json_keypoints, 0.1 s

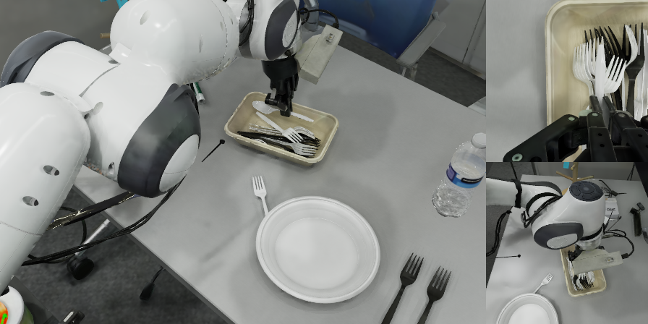R 792 124 80, 11 -10 -99, -96 -26 -8, 8. Camera 107 -338 841, 50 43 -75, 65 -76 0
{"arm": {"points": [779.5, 135.5, 198.3, 806.0, 127.6, 80.7, 778.9, 120.3, 78.4]}}

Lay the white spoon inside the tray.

{"arm": {"points": [787.8, 135.0, 172.8, 811.4, 128.7, 54.8, 792.2, 123.3, 53.0]}}
